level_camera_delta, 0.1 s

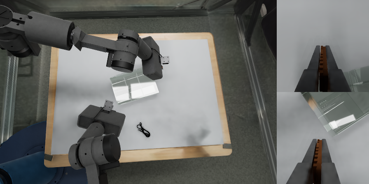R -74 664 85, 14 86 49, 96 0 -27, 0. L 128 664 259, 46 89 5, 9 1 -100, 0. Camera 727, 5 97 22, 100 -5 0

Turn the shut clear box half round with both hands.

R498500502500501501500 L501501500500500500500
